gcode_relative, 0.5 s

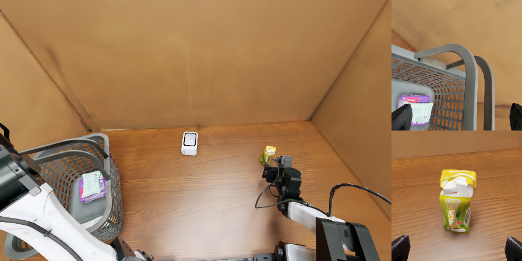R 359 -326 133, 90 -20 -39, -21 -98 1, 80. L 168 522 485, 23 80 -55, 64 30 71, 78. Camera -40 59 851, 67 -2 -74, -5 -100 -2

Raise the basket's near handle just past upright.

M2
